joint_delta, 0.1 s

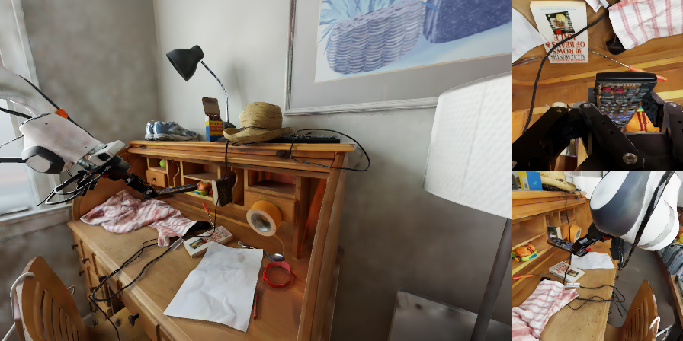R joints 62 8 -34 -145 77 205 -41, 542 70 235, 67 -17 -72, 23 97 -1, 49. Camera 318 -598 435, 77 61 -19, 62 -79 1

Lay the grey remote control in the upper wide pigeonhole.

R500494496533494463446460
